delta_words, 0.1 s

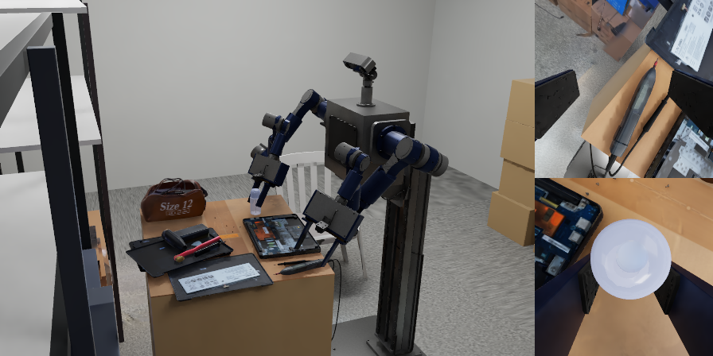R -45 777 1873, -37 87 -32, -65 0 76, 40. L 127 746 1401, -48 86 -20, -77 -29 57, 86. Camera 829, 0 34 94, 100 0 0

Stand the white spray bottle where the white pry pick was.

R down 2 away 1 tipaway 0 close 11 L tipaway 0
